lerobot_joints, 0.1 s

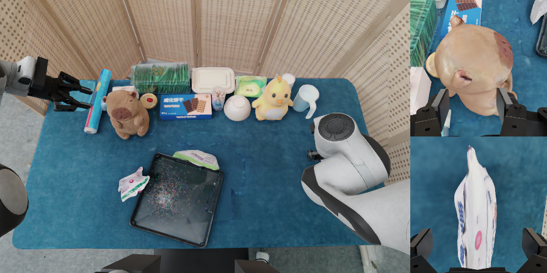R joints -9 6 -9 -142 -52 150 -26, 466 -451 132, 7 -45 -89, 11 -88 46, 85. L joints 12 31 20 -95 -52 98 86, 613 394 204, 12 -70 -71, -99 -16 0, 45. Camera 242 -30 869, 35 2 -94, 4 -100 0
{"right_j1.pos": -9.0, "right_j2.pos": 5.7, "right_j3.pos": -9.5, "right_j4.pos": -141.6, "right_j5.pos": -51.8, "right_j6.pos": 150.1, "right_j7.pos": -25.7, "right_grip.pos": 100, "left_j1.pos": 11.8, "left_j2.pos": 31.2, "left_j3.pos": 19.7, "left_j4.pos": -95.3, "left_j5.pos": -52.0, "left_j6.pos": 98.1, "left_j7.pos": 86.4, "left_grip.pos": 53}

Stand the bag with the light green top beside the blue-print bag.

{"right_j1.pos": -7.4, "right_j2.pos": -1.2, "right_j3.pos": -7.6, "right_j4.pos": -143.3, "right_j5.pos": -46.1, "right_j6.pos": 144.2, "right_j7.pos": -29.8, "right_grip.pos": 100, "left_j1.pos": 11.8, "left_j2.pos": 31.2, "left_j3.pos": 19.7, "left_j4.pos": -95.3, "left_j5.pos": -52.0, "left_j6.pos": 98.1, "left_j7.pos": 86.4, "left_grip.pos": 53}
